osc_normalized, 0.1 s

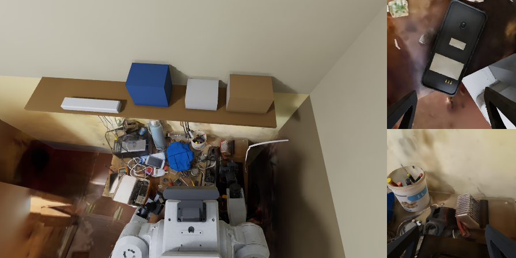R 437 -213 237, 93 12 -36, 12 -99 -3, 71. L 194 257 47, 31 -20 -93, -52 -85 1, 73. Camera 56 -22 1477, 45 2 -89, 1 -100 -2

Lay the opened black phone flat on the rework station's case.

[-0.042, 0.154, 0.029, 0.009, 0.010, 0.156, -0.61, 0.008, -0.016, -0.052, -0.001, 0.005, 0.002, -0.64]
